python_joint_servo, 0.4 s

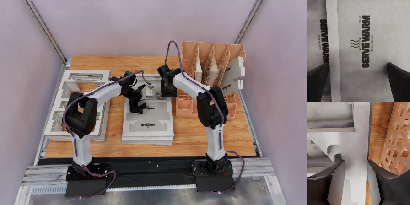R joints 28 120 95 -48 10 28, 394 -112 56, 33 -2 -95, -2 -100 1, 34. L joints -28 114 82 -38 36 57, 341 41 61, -4 -64 -76, -100 2 3, 83. Camera -139 5 936, 49 -3 -87, -4 -100 2
right.servo_j([0.487, 2.102, 1.664, -0.836, 0.167, 0.484])
right.gripper.move(0.034)
left.servo_j([-0.486, 1.990, 1.429, -0.662, 0.624, 0.987])
left.gripper.move(0.083)

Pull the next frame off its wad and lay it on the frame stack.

right.servo_j([0.482, 2.104, 1.755, -0.935, 0.150, 0.491])
right.gripper.move(0.000)
left.servo_j([-0.488, 2.002, 1.423, -0.636, 0.602, 0.986])
